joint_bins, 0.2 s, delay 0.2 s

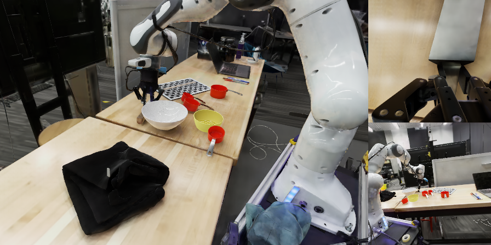R joints -2 38 -2 -95 16 122 -135, 641 2 18, -14 22 -96, -85 -52 0, 25. Camera 35 587 469, 48 -70 -53, -79 -61 8

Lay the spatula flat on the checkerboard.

128 122 127 124 130 129 142 0
